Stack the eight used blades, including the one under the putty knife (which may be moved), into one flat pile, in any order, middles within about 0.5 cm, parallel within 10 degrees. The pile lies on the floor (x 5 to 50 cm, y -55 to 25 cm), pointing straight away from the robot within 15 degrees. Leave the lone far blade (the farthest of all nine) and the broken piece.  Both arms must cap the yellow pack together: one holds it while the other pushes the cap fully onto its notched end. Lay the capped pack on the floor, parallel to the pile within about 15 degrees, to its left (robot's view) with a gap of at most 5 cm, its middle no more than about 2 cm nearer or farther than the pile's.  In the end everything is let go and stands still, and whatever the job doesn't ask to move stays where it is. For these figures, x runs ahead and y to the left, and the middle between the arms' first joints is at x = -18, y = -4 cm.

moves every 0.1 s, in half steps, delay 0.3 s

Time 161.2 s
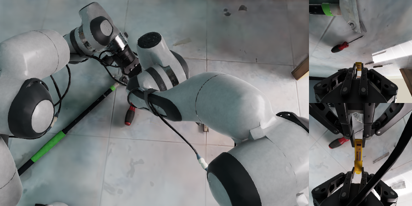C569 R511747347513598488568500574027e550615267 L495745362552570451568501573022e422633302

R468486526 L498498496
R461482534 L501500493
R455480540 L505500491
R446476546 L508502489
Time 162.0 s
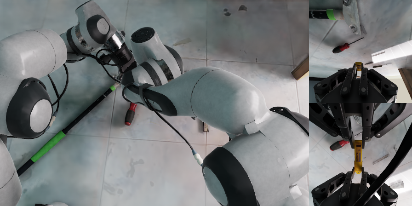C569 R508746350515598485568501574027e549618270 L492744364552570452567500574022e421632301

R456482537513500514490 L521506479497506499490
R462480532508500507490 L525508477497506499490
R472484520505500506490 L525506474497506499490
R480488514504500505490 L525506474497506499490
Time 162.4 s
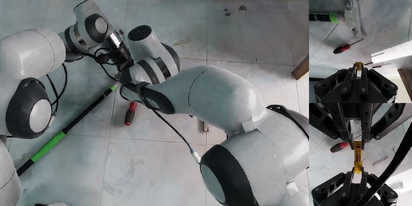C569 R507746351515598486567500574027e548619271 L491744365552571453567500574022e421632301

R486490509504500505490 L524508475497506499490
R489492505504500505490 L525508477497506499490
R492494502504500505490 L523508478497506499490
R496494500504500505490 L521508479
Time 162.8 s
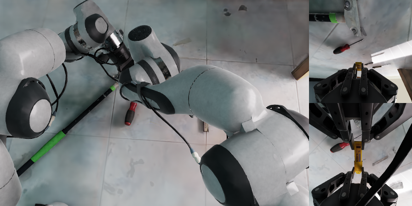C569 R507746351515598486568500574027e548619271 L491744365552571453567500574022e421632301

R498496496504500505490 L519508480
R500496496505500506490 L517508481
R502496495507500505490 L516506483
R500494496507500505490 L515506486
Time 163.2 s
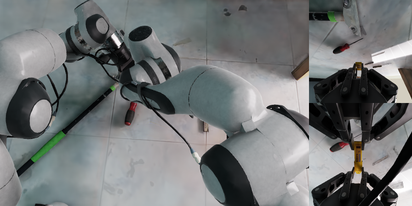C569 R507746351516598485568500574027e548619271 L492744364552571452568499573022e421632301

R499492498507500505490 L514506487
R498490501507500505490 L513506489
R495488503508500507490 L509506491
R494488505508500507490 L508504494
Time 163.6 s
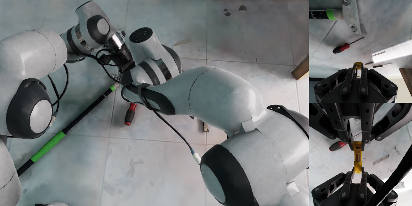C569 R508747349516598485568501574027e548618271 L492744363552570451568500573022e421632301

R492488506508500507490 L506504495
R492488506508500507490 L506504495
R492488506508500507490 L506504495
R492488506508500507490 L506504495498500501527
R492488506508500507490 L506504495498500501527
R492488506508500507490 L505504496498500501527
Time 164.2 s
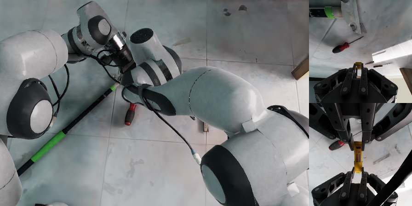C569 R509748349516597484568501573027e548618271 L493744363552570451569500573022e422632301

R494488501507498505490 L504506503501500502518
R496488491 L498508514504496503506
R498488486 L495508518504496503500
R498488486 L495508518504496503500
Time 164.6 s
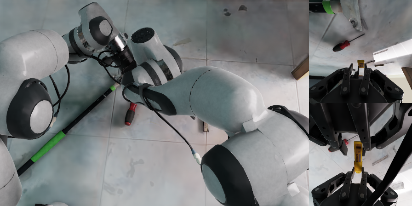C569 R508748351514598487568500573027e548618271 L494744360551569449570501571047e422632301

R497492488 L494508516
R497496493 L495506513
R496500497 L497504508
R498504501 L500504504
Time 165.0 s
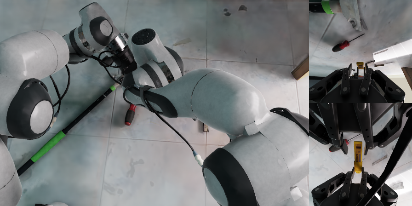C569 R508746350514598489568499574027e549617269 L494744361552569450570500572050e422632301

R499504503
R496504502
R495504503
R494504501 L492494511
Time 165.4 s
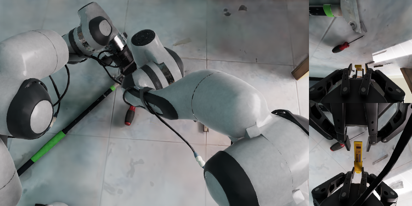C569 R508746349514598489567499574027e549616268 L494744362552570451569500572050e422632301

R494504501 L482486518
R503506496498506501490 L462472532
R512510492498512501490 L443458543
R524514486497520499490 L425450543
R534518479496524497490 L414448539
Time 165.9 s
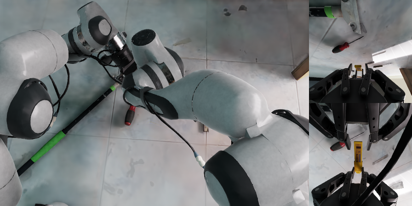C569 R508746349514598488567499574027e549616268 L493744363552570451568500573050e421632301

R536516478498526496490 L419454530
R542516473498530496490 L417456522
R548516470497536495490 L414458515
R552512469499536494490 L418460510499506498500
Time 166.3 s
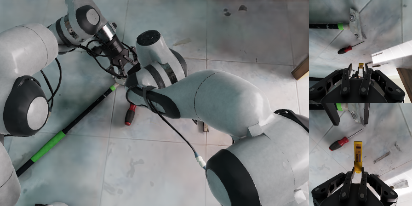C569 R511748347512598485572501569027e550616269 L483738370552571452568500574050e418632302

R555510467499538494490 L412458507499506498500
R557508462499538494490 L410456506501506497500
R555504462500536496490 L413456504501506497500
R562508457497540495490 L410454503501508497500
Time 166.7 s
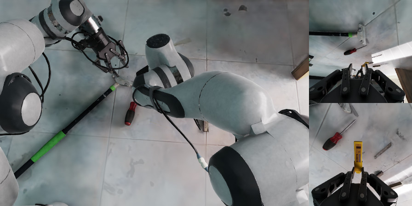C569 R517752344511598481582502558027e552616269 L471734374552571452567502574050e414632302

R567510455497546495490 L410452501501508497500
R573514449497550495490 L420456500501508497500
R577516448497552495490 L433460499501506497500
R578518445496552495490 L458470496501506497500
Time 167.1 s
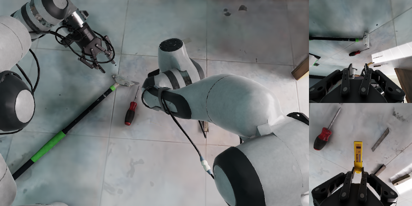C569 R524755339509597477591502542027e554615267 L458730376552571452567502574050e410632302

R574518447496552495490 L476478492501508497500
R554510461497538495490 L489482487501508497500
R539516470500530496490 L494484487501508497500
R526520476500524496490 L494486487501508497500
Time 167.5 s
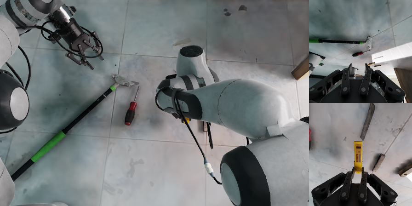C569 R535759332503596472598502519027e556614266 L449727378552571452566502575050e408632302

R521524479500522496490 L494486487501508497500
R520524482500518496490 L493486490501506497500
R515526489501512497490 L495488494
R509526496499508498490 L496492495
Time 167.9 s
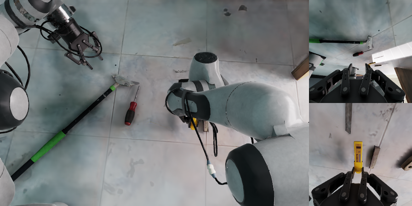C569 R541763327500595470600502504027e558614266 L449726377552570451567502574050e407632302

R504526498499506498490 L496496497
R503526501499506498490
R504524503499506498490
R504520503 L499504498
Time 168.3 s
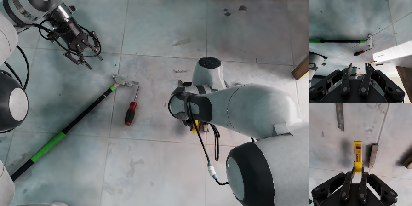C569 R543766325499595470600501500027e559614266 L449725377551570450569501572050e407631301

R504518503
R504514503 L502504499
R504512505 L502504499
R503510505 L502504499
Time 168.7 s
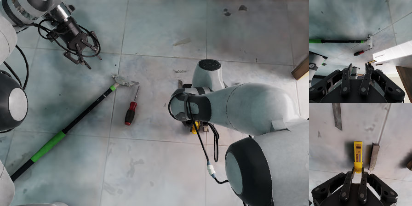C569 R543769325498595470600502499027e559615268 L448724377551570450569501572050e407631301

R503508505 L502504499
R503506505
R503506505
R503504505
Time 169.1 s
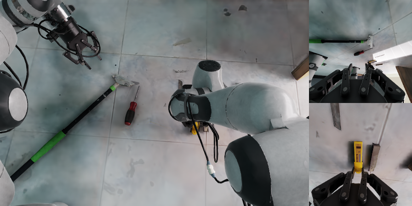C569 R543770325498595470600502499027e559616269 L448724376551570450569501572050e407631301

R503504505
R500504504
R498502505
R495500504
R495500504
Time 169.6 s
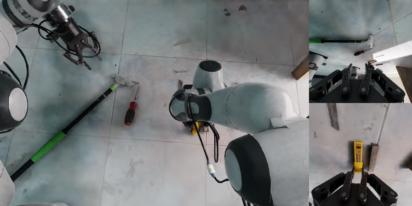C569 R544770325498595470600501497027e559616269 L448725376551570450569501572050e407631301

hold
hold
hold
hold
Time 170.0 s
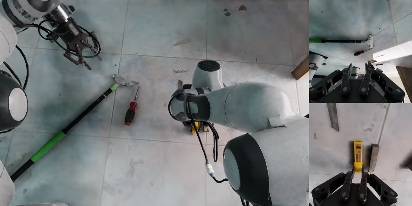C569 R543771326498595470600501497027e558616270 L448725376551570450569501572050e407631301

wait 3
R501498497500498500517
R501498497500498500517
R501498497500498500517
R501498497500498500512
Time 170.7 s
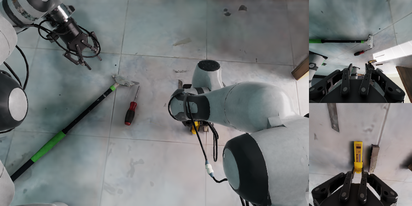C569 R543771326499595470600501497027e558616270 L448725376551570450569501572050e407631301

hold
hold
hold
hold
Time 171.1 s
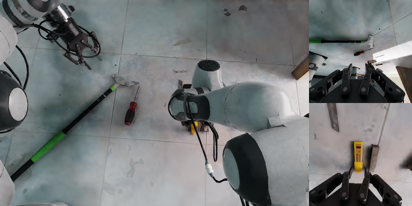C569 R543771326499595470600501497044e558616270 L448725376551570450569501572050e407631301

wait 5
R501486497
R501474497
R502448499
R501426502
R501400502
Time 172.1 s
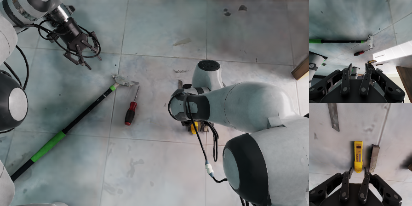C569 R543770326499595470600501498044e558616269 L448725376551570450569501572050e407631301

R499384503
R499384503
R498392501
R496414502
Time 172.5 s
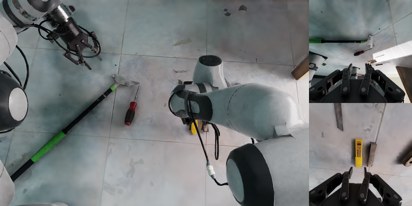C569 R543762325499595469600500498044e559613264 L448725376551570450569501572050e407631301

R496434502
R495460503
R493480503
R494492505
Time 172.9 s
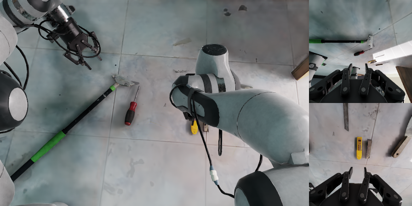C569 R544747325500595470600500499044e559608253 L448725376551570450569501572050e407631301

R494496505
R494496505
R494496505
R494496505
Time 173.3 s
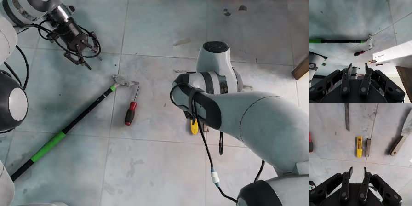C569 R544743325500595470600500499044e560607250 L448725376551570450569501572050e407631301

R493496503
R495498503
hold
hold
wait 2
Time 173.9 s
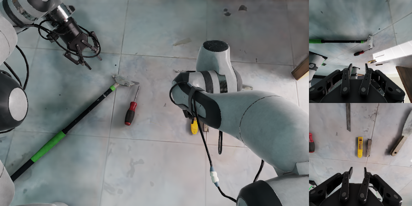C569 R543743326499595470600500498044e560607250 L448725376551570450569501572050e407631301

hold
hold
hold
hold
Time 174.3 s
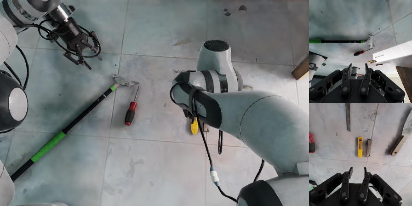C569 R543743326499595470600501498044e560607250 L448725376551570450569501572050e407631301

hold
hold
hold
hold
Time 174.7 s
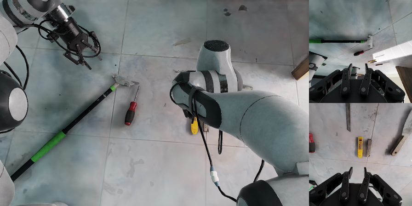C569 R543743326499595470600501498044e560607250 L448725376551570450569501572050e407631301

hold
hold
hold
hold
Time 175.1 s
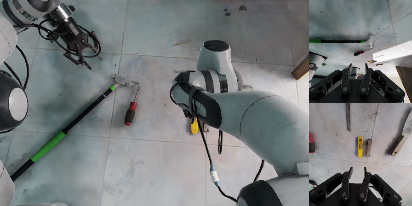C569 R543743326499595470600501498044e560607250 L448725377551570450569501572050e407631301

done
